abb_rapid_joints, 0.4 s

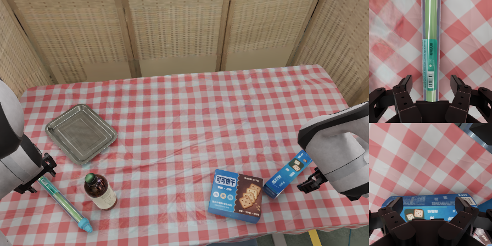R joints -14 -7 -13 -169 40 165 36, 295 -410 83, 18 12 -98, -54 84 0, 85. L joints 1 19 21 -146 -23 163 133, 401 446 29, 0 0 -100, -70 71 -1, 62. Camera 13 18 837, 58 -7 -81, -11 -99 1
T_ROB_R: MoveAbsJ [-14.1,-6.6,-13.3,-169.0,39.6,165.2,36.4], vmax, fine, tool0;
T_ROB_R: g_MoveTo 84.9;
T_ROB_L: MoveAbsJ [1.3,19.0,20.7,-145.9,-23.2,162.6,133.5], vmax, fine, tool0;
T_ROB_L: g_MoveTo 61.6;

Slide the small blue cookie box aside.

T_ROB_R: MoveAbsJ [-9.9,9.1,-11.1,-161.0,74.1,168.2,6.8], vmax, fine, tool0;
T_ROB_R: g_MoveTo 85.0;
T_ROB_L: MoveAbsJ [-3.4,15.4,25.7,-139.9,-15.3,153.2,125.5], vmax, fine, tool0;
T_ROB_L: g_MoveTo 61.5;
